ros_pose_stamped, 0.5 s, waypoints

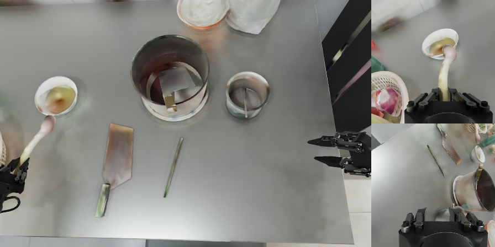R 473 -257 232, 26 66 -71, 63 44 64, 49. L 473 507 133, 72 9 -69, -19 -93 -32, 18. Camera 320 -7 878, 32 7 -94, 1 -100 -7
right_pose: {position: {x: 0.4735, y: -0.2569, z: 0.2323}, orientation: {x: -0.364, y: -0.850, z: -0.381, w: 0.012}}
right_gripper: {position: 0.0486}
left_pose: {position: {x: 0.4727, y: 0.5066, z: 0.1325}, orientation: {x: -0.907, y: 0.152, z: -0.375, w: 0.115}}
left_gripper: {position: 0.0184}

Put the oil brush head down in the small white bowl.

right_pose: {position: {x: 0.4734, y: -0.2568, z: 0.2322}, orientation: {x: -0.364, y: -0.850, z: -0.381, w: 0.012}}
right_gripper: {position: 0.0495}
left_pose: {position: {x: 0.5817, y: 0.5204, z: 0.1407}, orientation: {x: -0.903, y: 0.234, z: -0.304, w: 0.192}}
left_gripper: {position: 0.0000}
